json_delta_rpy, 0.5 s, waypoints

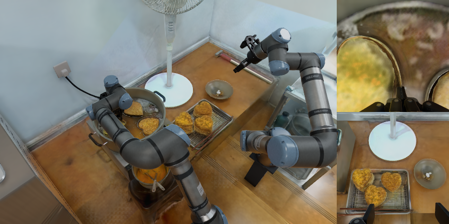R 373 -429 548, 49 -2 -87, 0 -100 3, 87. L 758 143 249, -1 0 -100, 38 -93 -1, 2. Camera -78 540 1390, 45 -44 -78, -69 -72 0

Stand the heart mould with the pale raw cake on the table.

{"left": {"position": {"x": -3.6, "y": 11.8, "z": 156.6}, "rotation": {"roll": -0.1, "pitch": -0.1, "yaw": -0.3}, "grip": 0.00}}
